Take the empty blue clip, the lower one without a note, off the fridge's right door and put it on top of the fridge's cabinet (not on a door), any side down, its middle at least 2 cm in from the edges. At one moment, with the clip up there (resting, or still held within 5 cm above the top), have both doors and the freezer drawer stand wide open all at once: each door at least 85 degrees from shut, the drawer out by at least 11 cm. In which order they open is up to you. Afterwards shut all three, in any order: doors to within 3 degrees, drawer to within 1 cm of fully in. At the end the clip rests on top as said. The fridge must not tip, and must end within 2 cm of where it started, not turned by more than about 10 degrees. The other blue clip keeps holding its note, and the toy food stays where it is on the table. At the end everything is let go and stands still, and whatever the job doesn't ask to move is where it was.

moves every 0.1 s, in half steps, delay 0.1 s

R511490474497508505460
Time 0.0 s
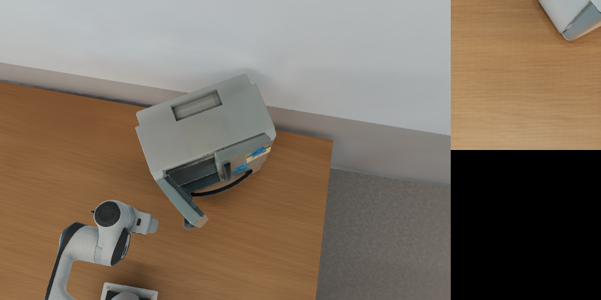C576 R425854278500600499597500477078e400769165

R519478448493516511460
R520476443493518511475
R523468432494522514500
R522464424493524517507
R525464413491528519500
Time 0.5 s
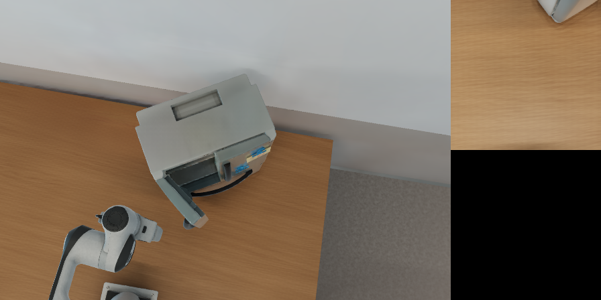C576 R430850268493600494594504466034e398772160

R515472434495522516500
R520470435497520518500
R523470434496518520500
R531468425496520522500
R524474442497516518500
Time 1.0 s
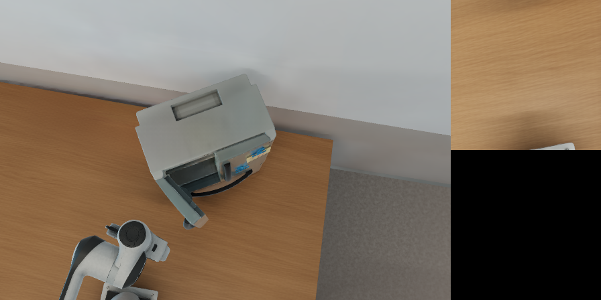C576 R436844255483598492588512454034e394776153

R536474447502508520500
R547476448505502522500
R562474445508500525500
R550480457506498519500
R561484466510490518500
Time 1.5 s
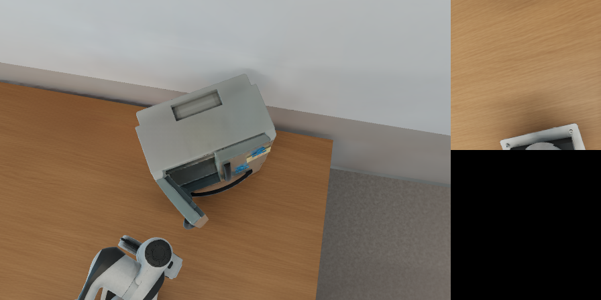C576 R444840247471596497584524451034e394778150

R570488476516482518500
R569492480514482517500
R582494487519476519500
R589496495521470521500
R568500502516474516500
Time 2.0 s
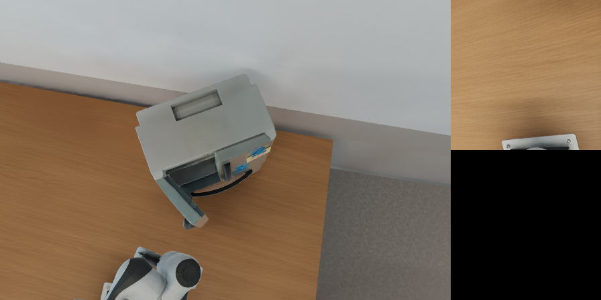C576 R457838244461592507585539464034e398776151

R571500507516472518500
R576498510521470519500
R560498511516476516500
R568496510519474519500
R575494512524472522500
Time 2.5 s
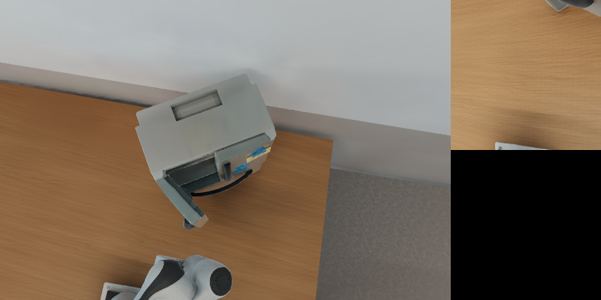C576 R471838244452587513585550485034e409773157

R560494511519476519500
R571496518522476516500
R577496524526474515500
R567496525521478512500
R572498536523480507500
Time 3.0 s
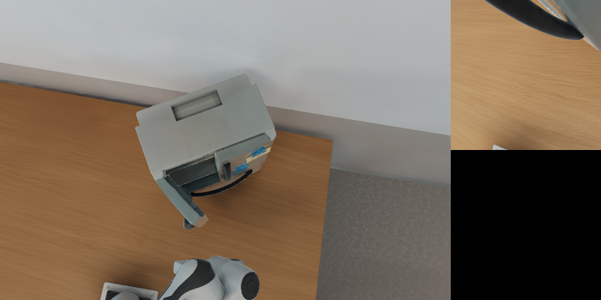C576 R483838246443580520582557505034e419770166

R575498546526480502500
R572498549525482500500
R575502558526486496500
R573504567528488489500
R570506568527490487500
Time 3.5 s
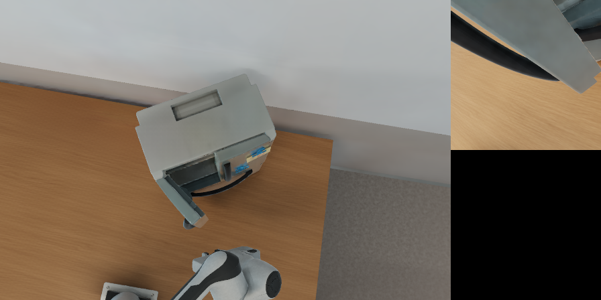C576 R495837255442575530581554523034e428767177

R568508575528494481500
R566510582529498478500
R559508576526500477500
R558510578526500477500
R556508579528500476500
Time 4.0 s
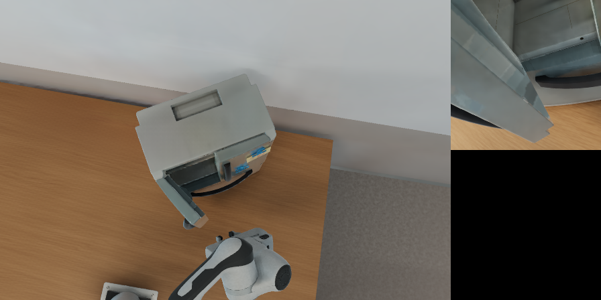C576 R505839267449575542586540532034e432767186

R552508574529500478500
R551506576531502478500
R552504580533502479500
R549504575533502484500
R545504572533500485500
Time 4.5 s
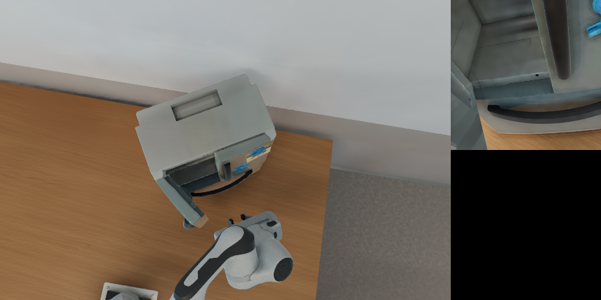C576 R515840282463575555592519536034e439770187

R541504565532500488500
R537504558528500489500
R533504551525500492500
R528504542521498493500
R520504529515498495500
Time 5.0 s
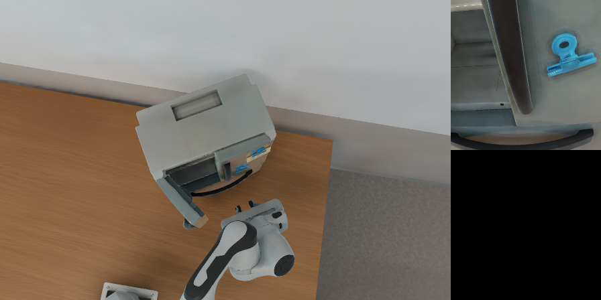C576 R521840291468569565593508537034e447774185

R518504526513498494500
R518504524511498495500
R518504524510500493500
R516504524510500493500
R516506524508500493500
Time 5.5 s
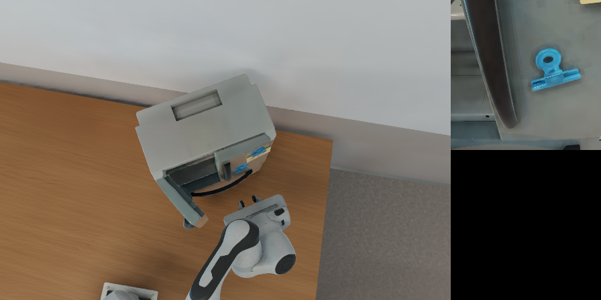C576 R523840295470566569593503537034e450776184

R515506522509498495500
R514506517507498496500
R512506513505498496500
R509506508
R509506508
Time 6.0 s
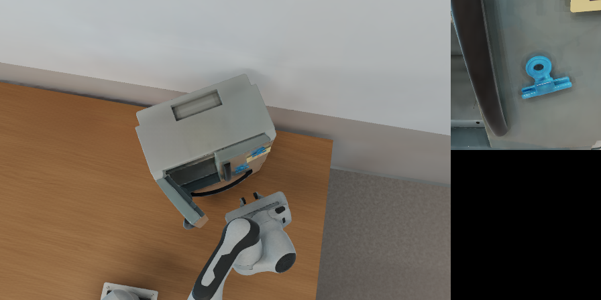C576 R524841296471565571593502537034e452777184

R506506506
R506504506
R506504505
R505504503
R503502501
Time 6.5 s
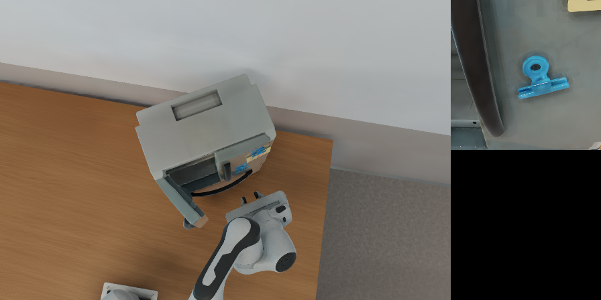C576 R524841297471565571593500537034e453778184

hold
hold
hold
hold
R492504528508500504500
R486510555514500506500
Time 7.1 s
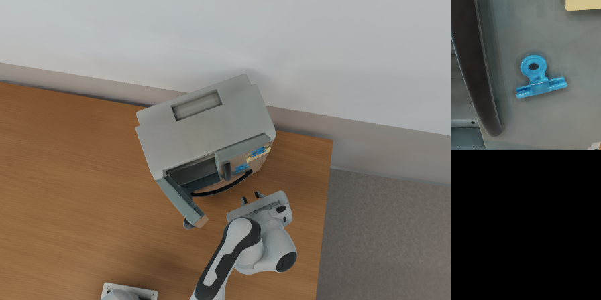C576 R525841297471564571593500538034e455779184

R480514576519500509500
R479516580523500512500
R482512571521500512500
R486506557518500511500
R491500545515502508500
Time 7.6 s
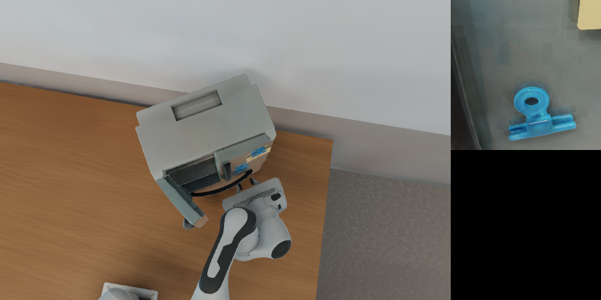C576 R520845311468556576592499539034e461784185

R494496535511502507500
R497494524508502506500
R498492520506502505500
R497492518506502505500
R495492518503502503500
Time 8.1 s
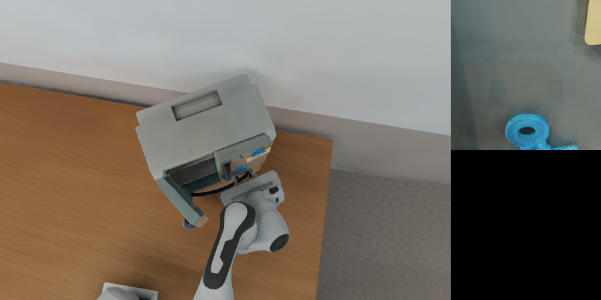C576 R519845316467553578592499539034e464787187

R494494521503502503500
R494494521503504503500
R497494516504504505500
R499494509502504506500
R501494504502504506500
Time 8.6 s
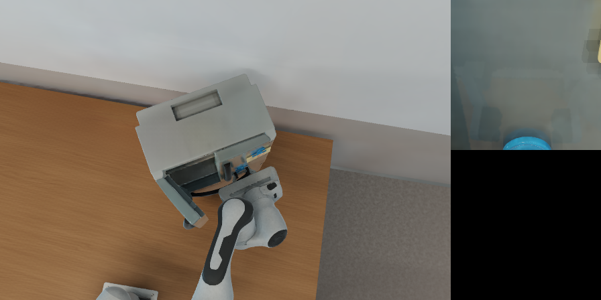C576 R518845319467553578592498540034e465787188

R503492501502504506500
R503492501502504506500
R503492501502504506500
R501494502
R500496500
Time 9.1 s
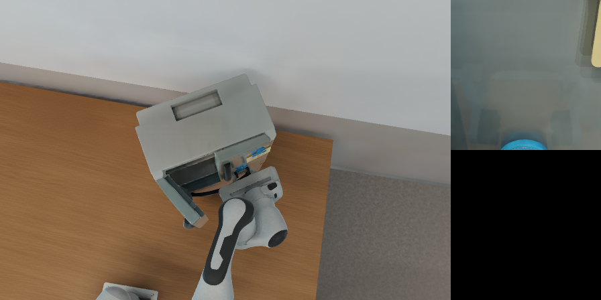C576 R518844319467552579592500538034e465788188

hold
hold
hold
R497500503
R496500508
R495498512
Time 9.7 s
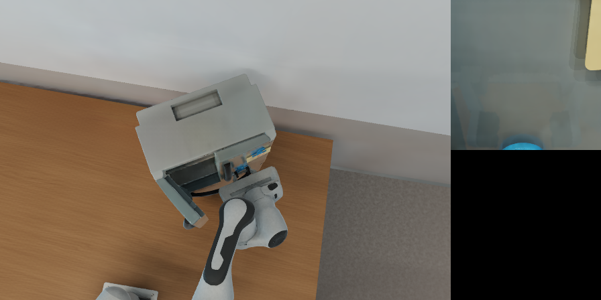C576 R518844319467551579593501538034e465788188

R494498514
R497500511
R500502506
R499502504
R499502504
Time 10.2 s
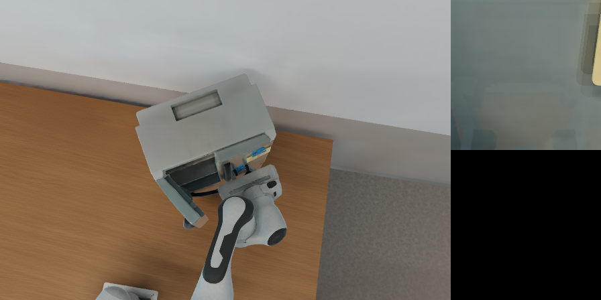C576 R518844321467551579593501538034e465788189

R499502504
R499502504
R499502504
R497502503
R495502506
R495502510
R495502510
R495502510
R495502510
R495502510
R495502510
R495502510
R495502510
R495502510
R495502510499500498478
R495502510499500498478
R496500508499500498490
R495500506499500498490
R495500506499500498490
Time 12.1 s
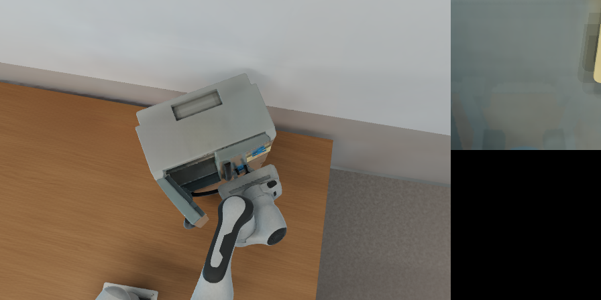C576 R518844321467551579593501538022e464787188

R495500506
R495500506
R495500506
R495500506
R495500506
R495500506
R495500506
R495500506
R504492480
R513484456
R521464435493504498490
R528444414489506497490
R523404413476514497490
R513374421463520495490
R500368433450524493490
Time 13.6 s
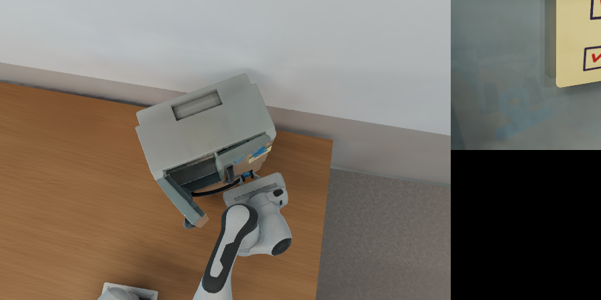C576 R524830311474555579596503529022e456781187

R492376442441526491490
R490386442437528492490
R495392439437532492490
R503394434437532492490
R508396431437534492490
